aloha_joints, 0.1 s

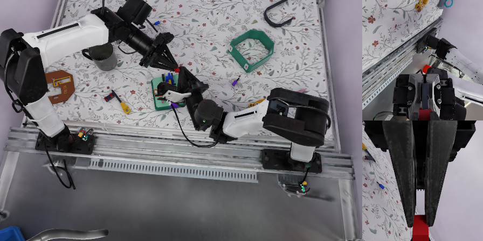R joints 77 112 44 73 53 -62, 228 0 180, 91 40 6, 16 -50 85, 5. L joints -37 105 81 -37 61 -53, 232 32 198, -35 -83 -43, 16 -51 85, 10. Camera -154 -21 854, 31 2 -95, 8 -100 1
[-0.649, 1.828, 1.408, -0.642, 1.070, -0.932, 0.11, 1.342, 1.955, 0.768, 1.275, 0.923, -1.090, 0.06]

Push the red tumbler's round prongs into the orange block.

[-0.649, 1.828, 1.408, -0.642, 1.070, -0.932, 0.00, 1.341, 1.955, 0.768, 1.275, 0.923, -1.088, 0.39]
